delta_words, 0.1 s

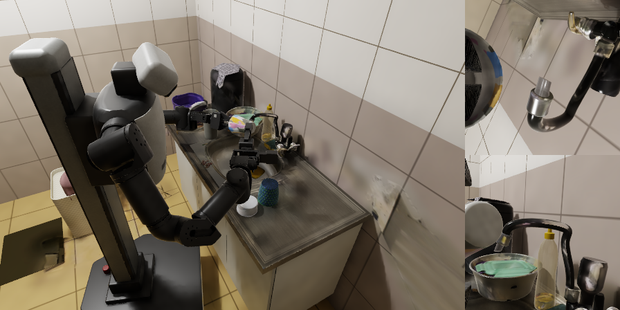R 83 690 1070, 18 11 98, 5 99 -12, 92. L 53 710 1171, 91 -3 -41, 15 -90 40, 11. Camera 936, 0 60 80, 100 0 0

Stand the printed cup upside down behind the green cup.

R right 0 tipaway 0 open 1 L right 1 up 3 near 3 tipnear 1 open 31
